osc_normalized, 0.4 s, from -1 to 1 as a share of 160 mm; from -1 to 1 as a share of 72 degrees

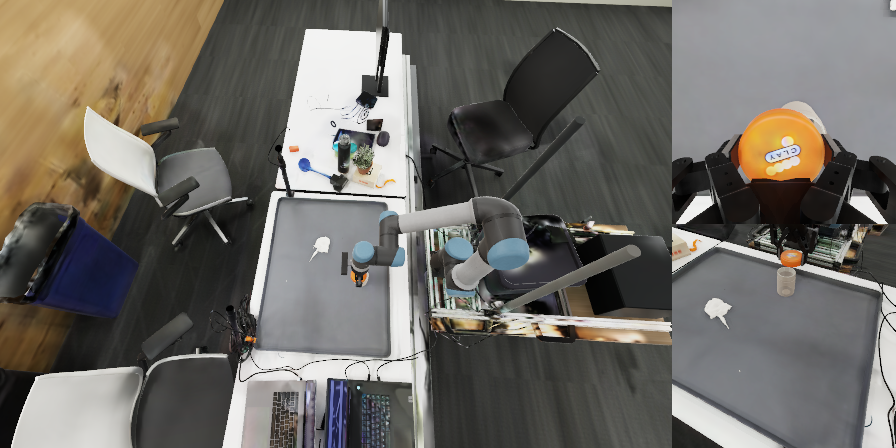R 445 135 152, 0 0 -100, 2 -100 0, 67. Camera 519 569 1502, 3 -45 -89, -100 -7 0

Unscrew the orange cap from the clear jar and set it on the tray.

[0.412, 0.429, -0.280, 0.002, -0.001, -0.134, 0.36]
